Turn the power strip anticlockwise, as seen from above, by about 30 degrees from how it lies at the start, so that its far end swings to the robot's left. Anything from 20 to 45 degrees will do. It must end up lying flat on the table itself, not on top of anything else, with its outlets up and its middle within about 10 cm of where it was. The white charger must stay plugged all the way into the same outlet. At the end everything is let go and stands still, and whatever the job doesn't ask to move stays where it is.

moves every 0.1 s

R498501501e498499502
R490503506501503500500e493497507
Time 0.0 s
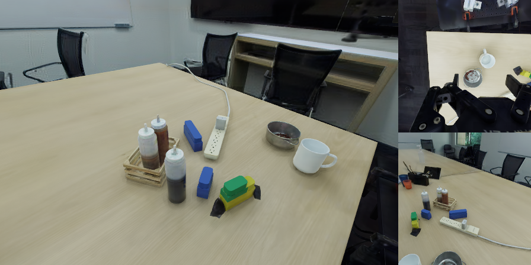C535 R609503364512599495431505427088e682428278

R479506512501507500500e485495515
R464511519502511501500e474492525
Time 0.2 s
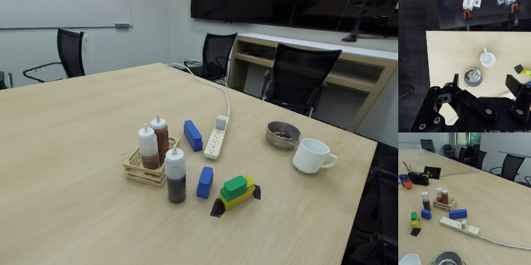C535 R607504366512599496429505429088e680427279

R449516526503515501500e463490536
R435523531503519501500e451491545
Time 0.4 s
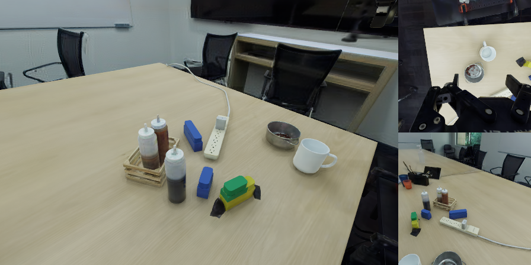C535 R603505368511599497426506433088e678426282

R423531534503523501500e440493553
R414540536502526501500e431498558
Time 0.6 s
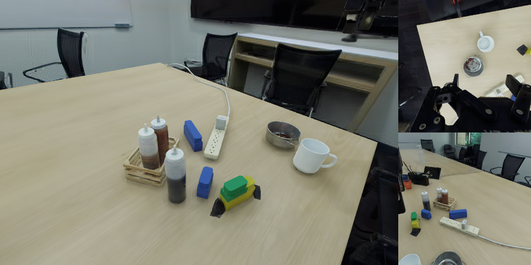C535 R590511373509600499418507443088e669425290

R407549535502528501500e423505561
R402559534502529502500e418513562
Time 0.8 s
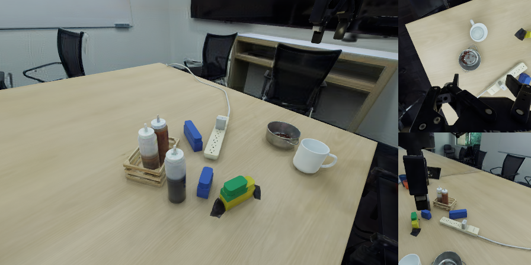C535 R578518377508600500411507455088e659425297

R400568530502530502500e416522560
R401576525501531503500e415531557
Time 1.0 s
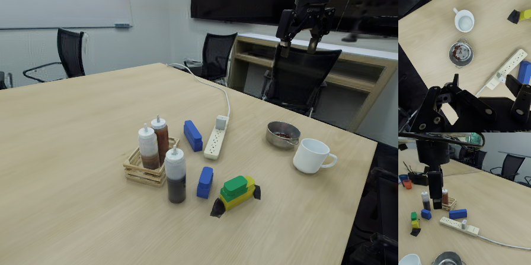C535 R564528381507600500405507468088e647428305

R404581520501531503500e417539551
R409585514501530503500e420545545
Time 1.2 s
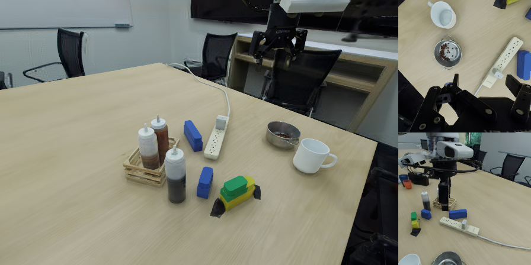C535 R550541382505600500402505482088e636433312

R416586509501529503500e425550538
R424585505501528503500e432553532
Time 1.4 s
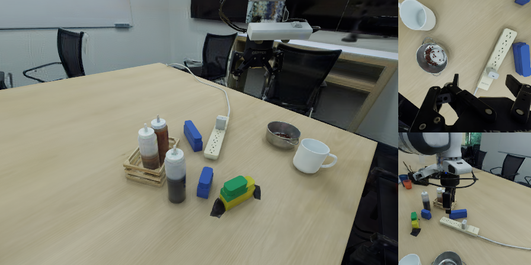C535 R539554382504600500400504496088e625439317

R433580501500526504500e440553525
R443573498500524504500e449550520
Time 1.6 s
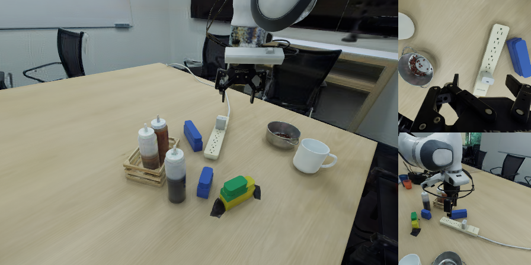C535 R530567382503600500400503508088e616446321

R453562496500520503500e459545515
R464547497500516503500e469536510
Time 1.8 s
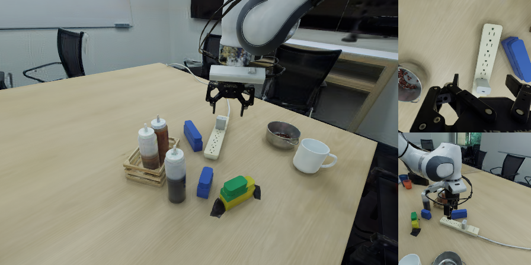C535 R525575381502600500401502515088e611451322

R473530498500512502500e479526507
R482514500500508502500e489515504
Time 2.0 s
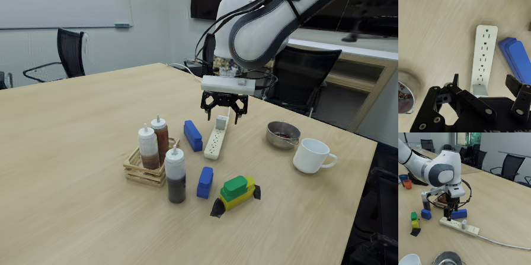C535 R521581380502600500402502521088e607456323

R489503502500505502500
R493498502500504502500
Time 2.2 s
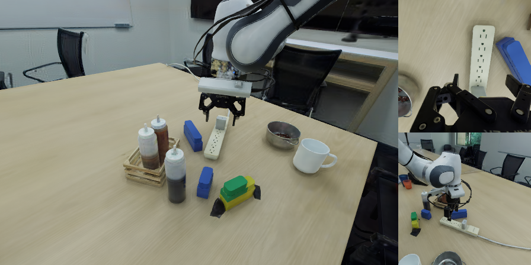C535 R520583380501600501403501523088e606458324

R495497501499503501500
R496498500
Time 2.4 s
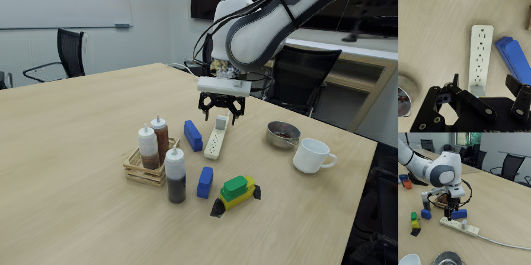C535 R519583380501600501403501524088e606458324

R497499500
R498499499
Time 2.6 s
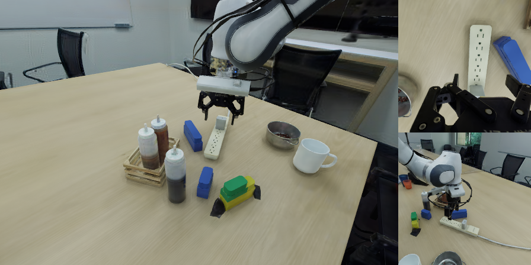C535 R519582380500600501403500525088e606458324

hold
hold
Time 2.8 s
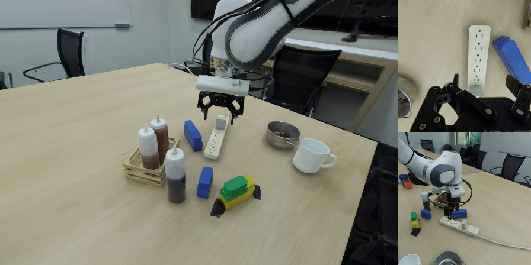C535 R518582380500600500403500526088e606458324

hold
hold
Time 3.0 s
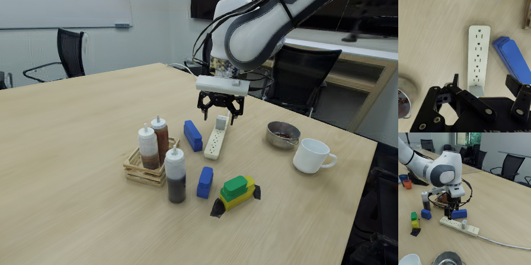C535 R518582380500600500403500526088e606458324

hold
hold
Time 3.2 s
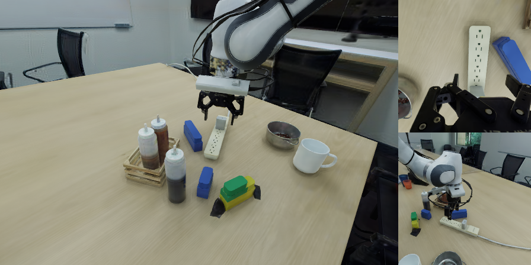C535 R518582380500600500403500526088e606458324

hold
hold
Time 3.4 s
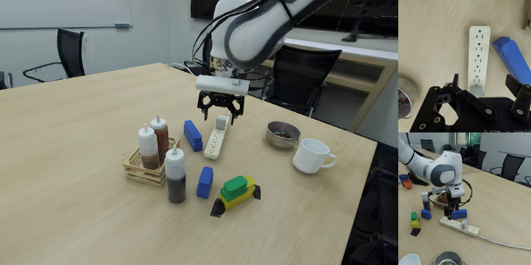C535 R518582380500600500403501526088e606458324

hold
R501515502500500500482
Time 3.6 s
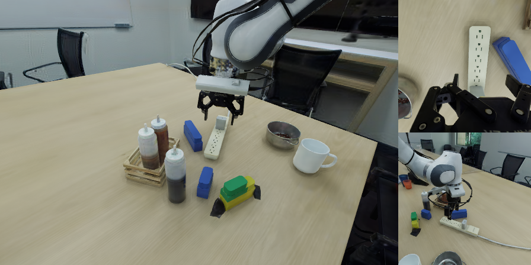C535 R518582380500600500403501526088e606458324

R501528504500500500482
R500534505501500501484
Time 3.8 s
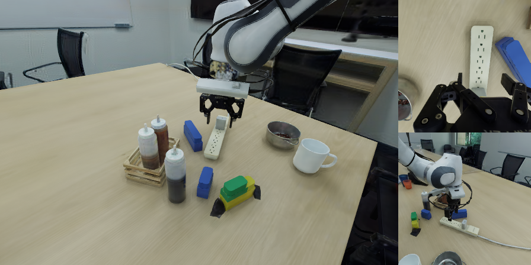C535 R520586380502600499403502526072e605460325

R497536506501500501495
R495533506
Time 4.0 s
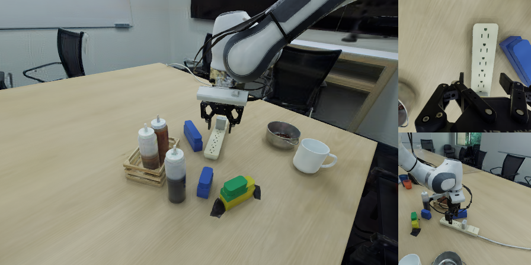C535 R520591380502600499404502526070e604462326

R494527505
R494521505
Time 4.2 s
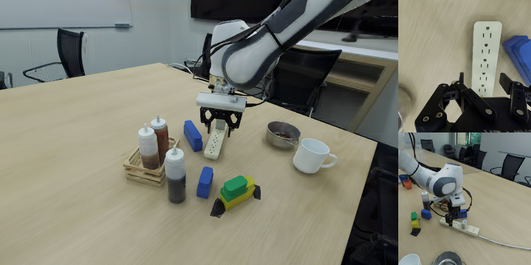C535 R520595381503600499404503526070e603465327

R494517505502500503500
R495513504502500503500
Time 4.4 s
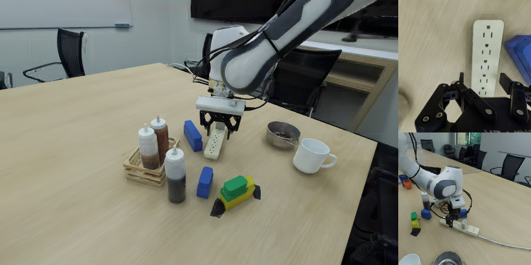C535 R520598381502600499404502527070e602466327

R495511504
R496510503
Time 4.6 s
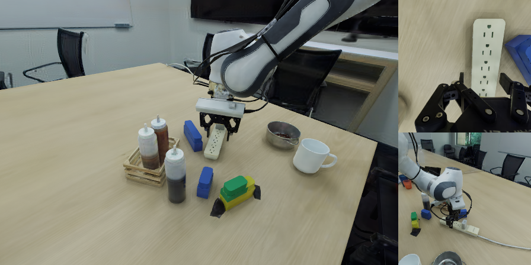C535 R520599381502600499404502527070e601467328

R496510503
R496511503
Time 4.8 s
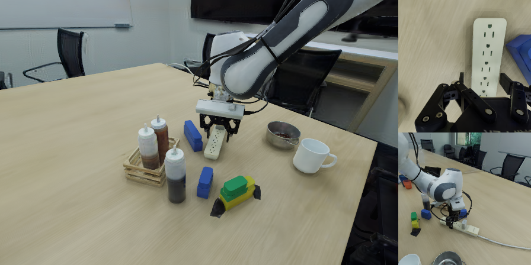C535 R520601381502600499404502527070e601468328

R496509503
R496506503
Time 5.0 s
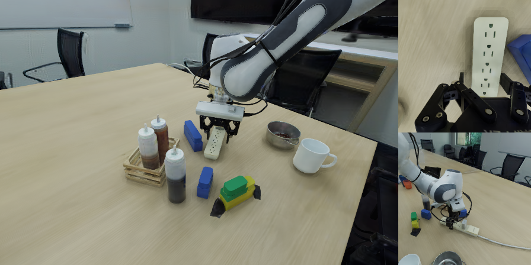C535 R520602381502600499404502527070e601469328

R495503503
R495501503
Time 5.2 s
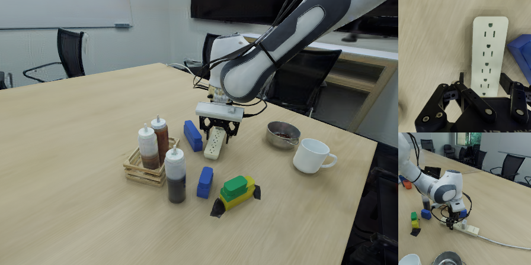C535 R519602381501600500404501527070e601469328

R497501502
hold
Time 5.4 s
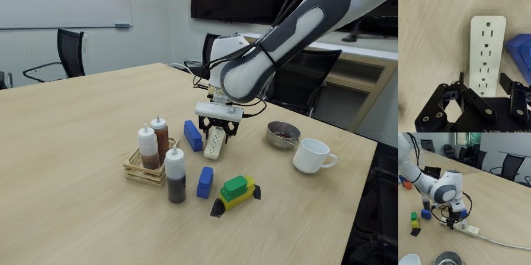C535 R519602382500600500404500527070e600469328

hold
hold
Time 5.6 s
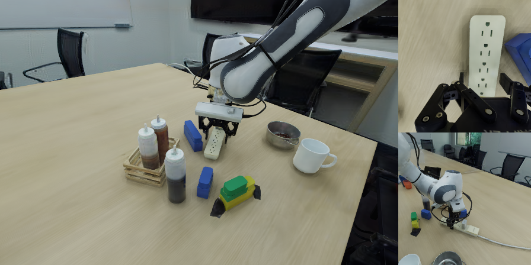C535 R518603382500600500404500527070e600470328

hold
hold
hold
